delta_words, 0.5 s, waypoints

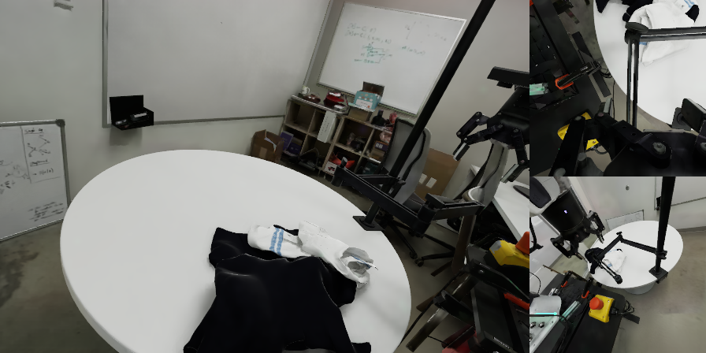R 470 87 475, -21 97 -8, -48 -3 88, 88. Camera 411, 11 41 91, 96 -27 0

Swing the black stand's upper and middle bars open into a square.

R left 2 up 8 near 7 tipnear 1 cw 1 open 1
